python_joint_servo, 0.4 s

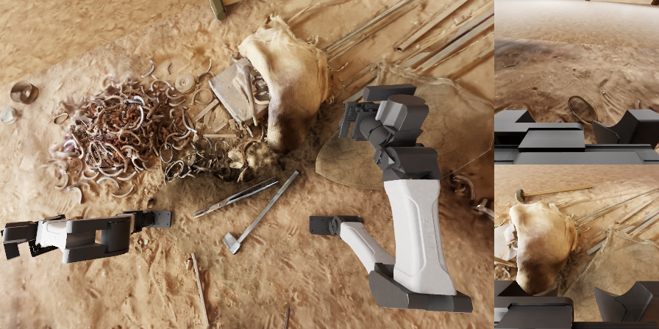R joints 1 71 71 -42 0 -1, 329 -382 209, 73 1 -69, 2 -100 1, 74. L joints 92 57 32 -13 -17 -15, -52 669 94, -33 74 -58, 90 42 3, 64. Camera 119 -126 794, 15 11 -98, 2 -99 -11
right.servo_j([0.012, 1.246, 1.231, -0.740, -0.004, -0.015])
right.gripper.move(0.074)
left.servo_j([1.613, 0.987, 0.554, -0.224, -0.299, -0.263])
left.gripper.move(0.064)

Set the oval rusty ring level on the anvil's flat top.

left.servo_j([1.728, 1.244, 0.626, -0.061, -0.260, -0.206])
left.gripper.move(0.043)
